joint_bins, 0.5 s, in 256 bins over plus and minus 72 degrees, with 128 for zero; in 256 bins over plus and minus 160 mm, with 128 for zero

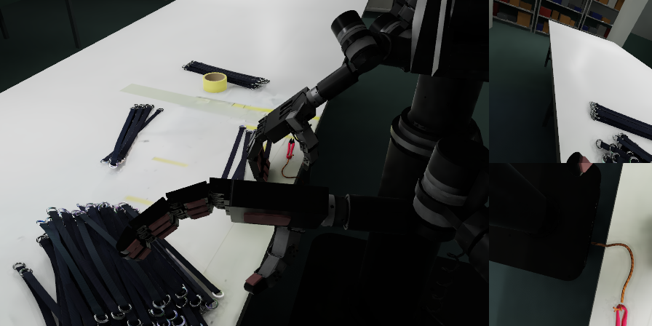R joints 118 -98 -144 -87 -16 75 47, 286 -33 79, 4 77 -63, 41 -59 -70, 104, tips -35 86 167, 34 195 214, 31 218 187, 29 242 160. L joints 95 61 138 119 76 -68 147, 282 479 209, 57 -2 -82, -53 -77 -35, 122, tips -34 -91 164, 69 -223 214, 65 -250 188, 62 -267 155. Camera 134 862 704, 26 -78 -57, -95 -32 0

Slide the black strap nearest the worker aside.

128 131 131 120 131 133 124 228 128 128 128 128 128 128 127 130 130 128 127 127 128 128 128 128 128 128 128 255 128 128 128 128 128 128 128 128 128 128 128 128
